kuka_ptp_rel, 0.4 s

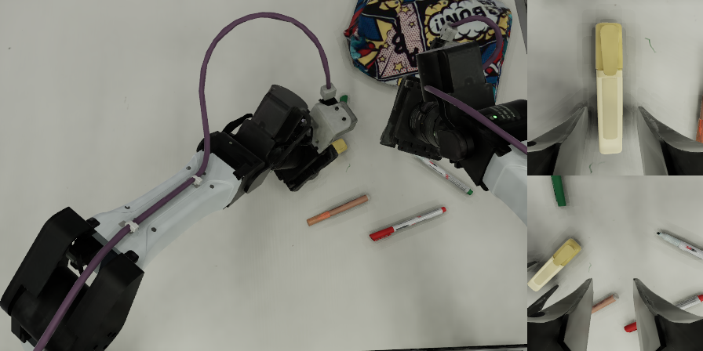R joints 12 96 73 -38 8 30, 377 -221 112, 48 -1 -88, -28 -95 -14, 36. L joints -41 127 88 -12 19 14, 369 -83 23, 23 -65 -73, -89 -44 10, 44. Camera 143 0 758, 27 -1 -96, -4 -100 -1

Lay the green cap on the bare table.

R: PTP_REL {A1 0.94, A2 3.27, A3 3.63, A4 -1.71, A5 1.57, A6 0.09}
R: GRIP(35.0)
L: PTP_REL {A1 1.87, A2 -9.46, A3 -3.17, A4 -6.37, A5 -3.34, A6 -0.96}
L: GRIP(29.9)
